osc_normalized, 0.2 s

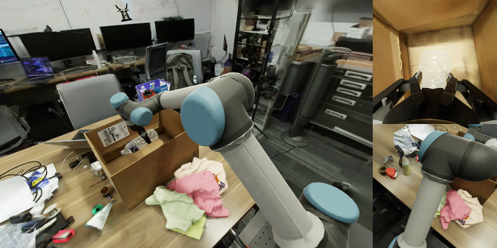R 768 -26 174, -1 -29 -96, -92 37 -10, 57. Camera 170 406 765, 48 -65 -59, -83 -56 -5

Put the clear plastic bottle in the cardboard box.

[0.038, -0.251, -0.428, -0.074, 0.069, -0.051, 0.59]
